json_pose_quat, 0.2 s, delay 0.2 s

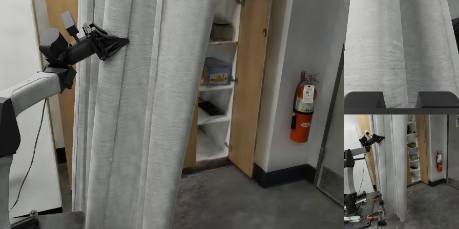R 354 369 550, 90 6 43, 22 -92 -33, 9. Camera 321 -607 708, 17 91 -38, 98 -18 0
{"arm": {"position": [0.354, 0.369, 0.550], "rotation": [0.185, -0.526, 0.085, -0.826], "gripper": 0.009}}

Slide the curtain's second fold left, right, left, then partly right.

{"arm": {"position": [0.353, 0.369, 0.556], "rotation": [0.193, -0.520, 0.075, -0.829], "gripper": 0.000}}
